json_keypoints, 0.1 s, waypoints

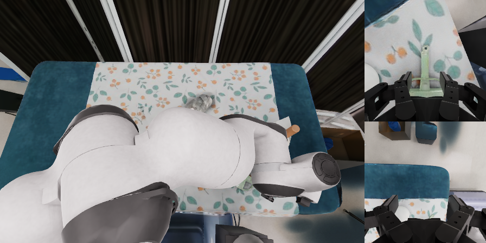R 301 -576 318, -1 0 -100, -100 -9 1, 84. L 246 -301 76, 0 1 -100, -91 42 0, 46. Camera 150 -3 831, 39 3 -92, 8 -100 0
{"right": {"points": [302.2, -575.8, 438.4, 352.5, -571.3, 317.7, 249.0, -581.0, 319.0]}, "left": {"points": [245.8, -301.7, 196.0, 215.5, -287.1, 76.1, 275.8, -314.7, 75.9]}}

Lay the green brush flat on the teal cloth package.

{"right": {"points": [302.2, -576.2, 438.4, 352.6, -571.6, 317.7, 248.8, -580.4, 319.0]}, "left": {"points": [248.2, -298.6, 167.3, 217.9, -284.3, 47.4, 278.2, -312.0, 47.2]}}
